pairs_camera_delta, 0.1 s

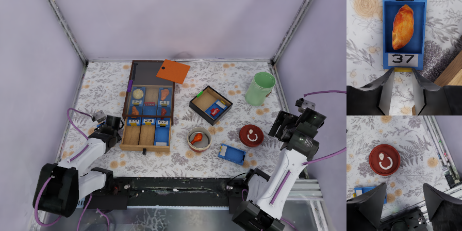R 427 67 815, 32 -20 93, 90 37 -23, 64. L -303 111 1012, -36 -8 93, 83 -49 27, 29. Camera 966, -2 -49 -87

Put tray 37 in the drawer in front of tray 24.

R: position x=+0 y=+0 z=+0 rotation rx=+0.0 ry=+0.0 rz=-0.1 grip=+1 | L: position x=+4 y=-23 z=-49 rotation rx=+0.1 ry=+1.4 rz=+0.3 grip=-29
